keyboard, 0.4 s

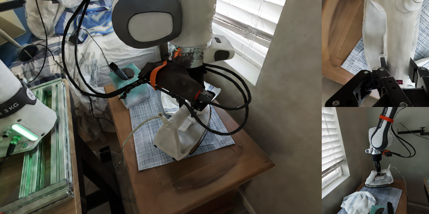R 31 388 336, -3 100 -1, -77 -1 64, 35. Camera 551, -9 74 67, 99 12 0

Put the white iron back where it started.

> a5 f5 s57 x35
